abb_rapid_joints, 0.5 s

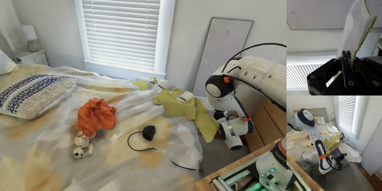R joints 15 83 -22 -118 -144 83 124, 522 -254 -2, 90 -43 5, 8 6 -100, 7. Camera -68 646 712, 75 -35 -56, -40 -91 4
MoveAbsJ [15.2,83.4,-22.4,-118.4,-144.1,83.3,123.6], vmax, fine, tool0;
g_MoveTo 7.1;

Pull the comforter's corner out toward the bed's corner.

MoveAbsJ [17.0,75.7,-24.5,-126.7,-148.1,85.0,126.6], vmax, fine, tool0;
g_MoveTo 0.4;
